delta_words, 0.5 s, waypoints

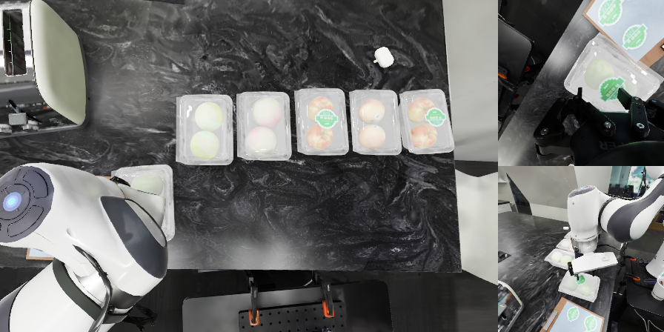R -158 599 -27, 6 99 -8, -58 10 81, 68. Camera 700, 11 99 13, 99 -11 0

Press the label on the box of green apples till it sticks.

R right 9 down 9 near 9 tipnear 1 ccw 2 tipright 1 open 1
